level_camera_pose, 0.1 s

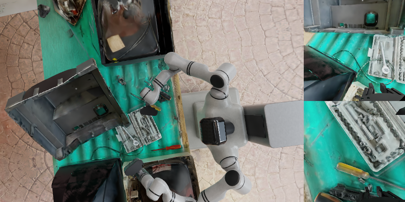R -28 1470 99, 0 100 1, -99 0 12, 22. L -114 1291 -277, -38 91 17, 77 21 60, 21. Camera 1511, -1 100 6, 100 1 0
R493867275500600501401500512022 L471823181462591517577521560021

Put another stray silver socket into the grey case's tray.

R493870274500600501401500512022 L471823181462591517577521560020
